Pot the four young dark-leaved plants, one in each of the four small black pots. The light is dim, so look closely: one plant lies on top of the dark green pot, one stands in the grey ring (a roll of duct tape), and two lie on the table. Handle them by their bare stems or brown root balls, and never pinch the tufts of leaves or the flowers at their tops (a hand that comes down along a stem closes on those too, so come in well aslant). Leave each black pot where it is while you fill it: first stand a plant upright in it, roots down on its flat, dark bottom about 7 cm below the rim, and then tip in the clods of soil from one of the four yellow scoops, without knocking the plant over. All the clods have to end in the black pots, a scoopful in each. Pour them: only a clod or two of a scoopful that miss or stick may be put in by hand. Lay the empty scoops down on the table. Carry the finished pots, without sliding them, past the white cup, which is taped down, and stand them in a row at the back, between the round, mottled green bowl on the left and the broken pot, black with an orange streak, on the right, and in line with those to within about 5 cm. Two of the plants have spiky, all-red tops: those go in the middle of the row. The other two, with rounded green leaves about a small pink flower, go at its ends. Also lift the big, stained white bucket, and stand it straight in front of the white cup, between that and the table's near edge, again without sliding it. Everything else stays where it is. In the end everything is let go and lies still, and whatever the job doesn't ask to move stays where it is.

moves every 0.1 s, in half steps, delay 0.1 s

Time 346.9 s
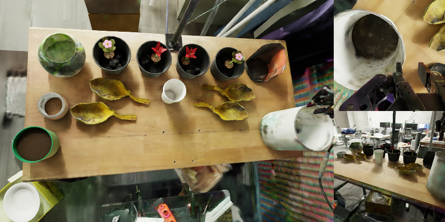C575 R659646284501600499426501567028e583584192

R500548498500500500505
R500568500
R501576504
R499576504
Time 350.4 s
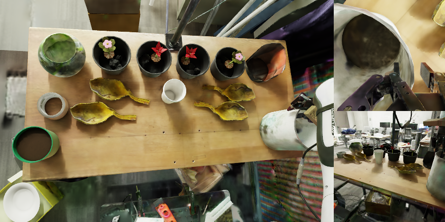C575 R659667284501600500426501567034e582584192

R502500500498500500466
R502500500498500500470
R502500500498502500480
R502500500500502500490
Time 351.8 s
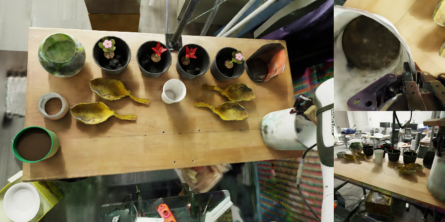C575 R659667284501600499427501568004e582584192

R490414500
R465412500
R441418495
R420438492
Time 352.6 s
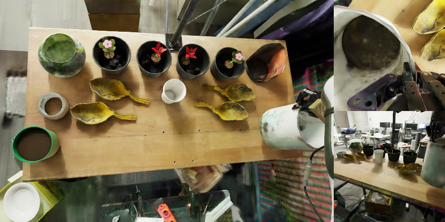C575 R645651284501600499427501568004e576577186

R396472475
R398472476
R398472476
R405474479
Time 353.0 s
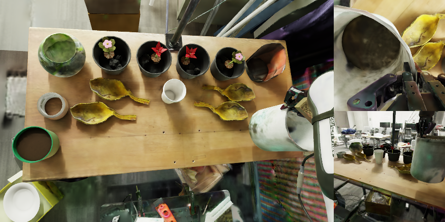C575 R630647283500600498427501568004e570571180

R405476481
R405480481
R416484482
R416486484
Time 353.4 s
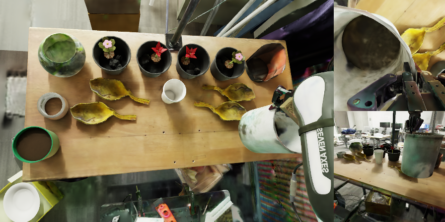C575 R616644281500600498427502568004e566567174

R414486485
R409488486
R404490485
R402492485
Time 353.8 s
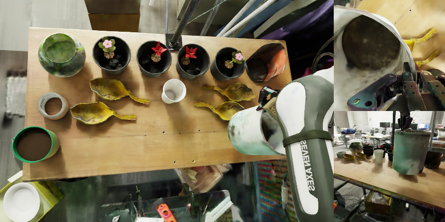C575 R603642280500600497427502568004e563565168

R404494485
R406498484
R407500486
R407504486
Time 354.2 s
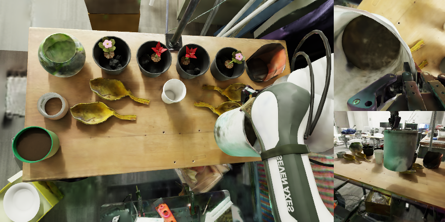C575 R588642278500600497426502568004e560563164

R407506486
R409508486
R409510488
R409512488
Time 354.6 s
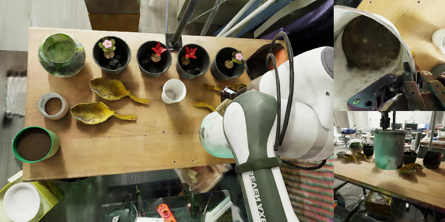C575 R573643277501600497426502568004e558562160

R409514488
R409516488
R411516487
R411516489
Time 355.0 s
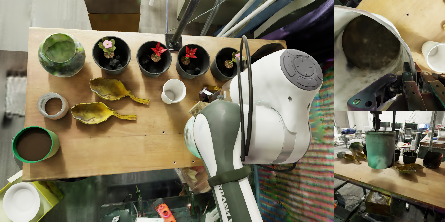C575 R558645276501600497426502568004e556562158

R411516489
R411516489
R411516489
R418518492
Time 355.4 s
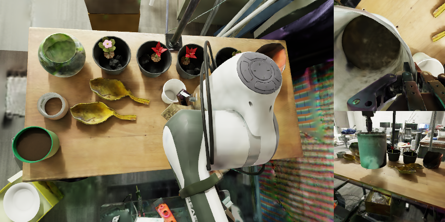C575 R544648274501600498426503568004e554561157

R426520492
R441530495
R454540498
R474552502
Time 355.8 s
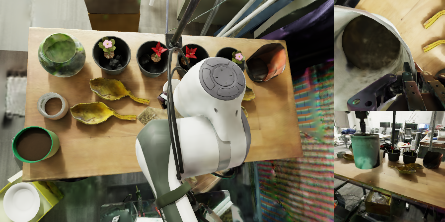C575 R533651273502600498426502567004e552561157

R487556505
R495544507
R499540506
R499534506
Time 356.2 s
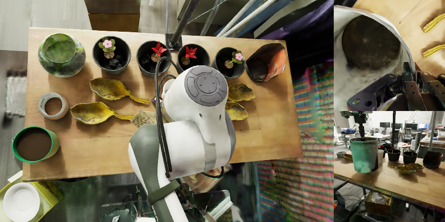C575 R530658272502600498426502568004e552562158

R499532506
R499524506
R499522506
R500520508
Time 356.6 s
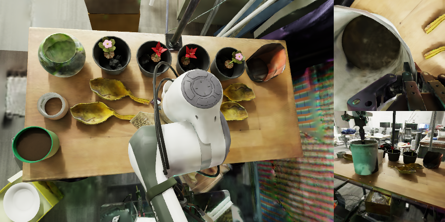C575 R530662272501600498426502568004e552562159

R500522508
R500522508
R499524506
R499518506
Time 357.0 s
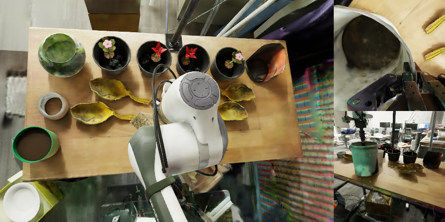C575 R530665272501600498426502568004e551562160

R499512506
R500506508
R500502508
R501502506
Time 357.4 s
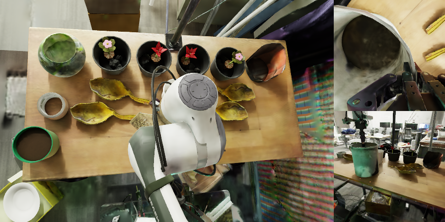C575 R530666272501600499426502568004e551562161

R501502504
hold
hold
R500500500498500500540
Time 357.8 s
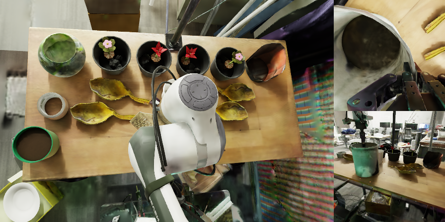C575 R530667273501600500427501568004e551562161

R500500500498500500540
R500500500498498500540
R500500500498498500540
R500500500498498500540
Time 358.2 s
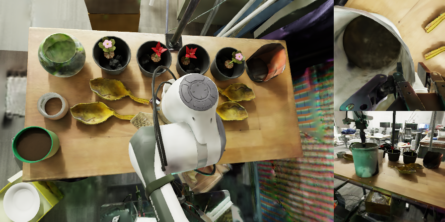C575 R530667273501600499427501568030e551562161

R500500500498498500540
R500500500498498500540
R500500500498498500531
R500500500498498500522
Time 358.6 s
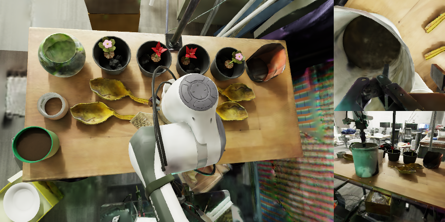C575 R530667273501600499427501568067e551562161

R500500500498500500513
hold
hold
hold
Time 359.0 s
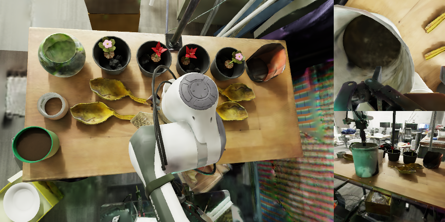C575 R530667273501600499426501568085e551562161

hold
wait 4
R498488498
R498474498
R498454498
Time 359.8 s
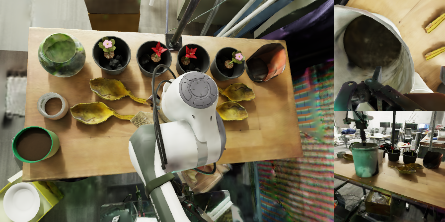C575 R530666273501600498426502568085e551562161

R498436498
R499420496
R499412494
R498410492
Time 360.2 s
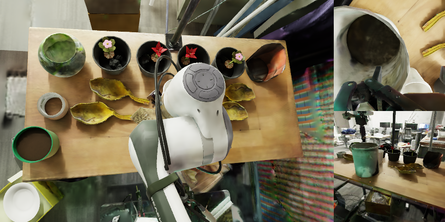C575 R530658274501600498427502568085e552562160

R498410492
R498438492
R497464495
R497488495
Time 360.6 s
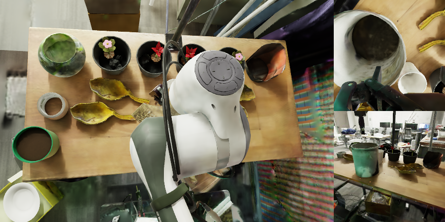C575 R530646274501600499427502568085e552562158

R497498495
R497500495
R497500497
R497500497
R499500496
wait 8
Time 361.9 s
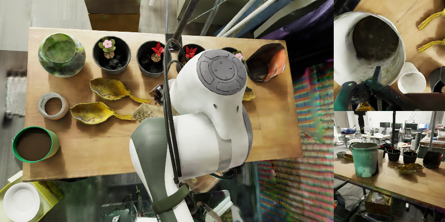C575 R530645273501600498427502568085e552561157

hold
hold
hold
hold
